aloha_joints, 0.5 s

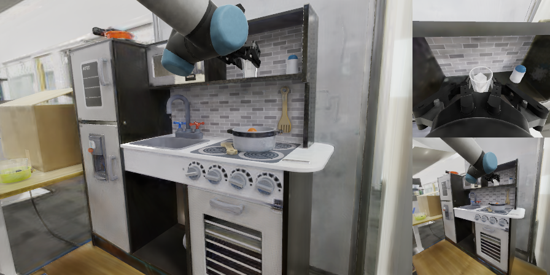R joints -199 -55 84 -183 -78 -5, 860 -100 255, 90 -10 -42, -11 -99 0, 47. Camera 175 -437 150, 79 59 -16, 59 -80 -4
[-3.471, -0.968, 1.464, -3.196, -1.369, -0.089, 0.55]

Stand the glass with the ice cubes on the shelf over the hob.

[-3.468, -0.962, 1.462, -3.199, -1.370, -0.089, 0.48]
